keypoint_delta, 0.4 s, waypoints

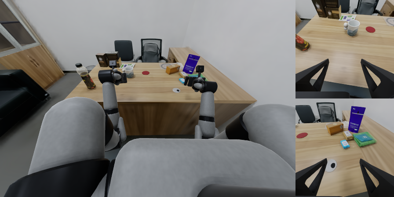R 351 367 558, 12 42 90, 99 0 -13, 89. L -218 349 538, -12 57 81, 99 0 15, 89. Base. Camera 510, 1 72 69, 100 -1 0

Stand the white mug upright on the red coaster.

R500500500500500500500500500 L500500500500500500500500500 B520495501
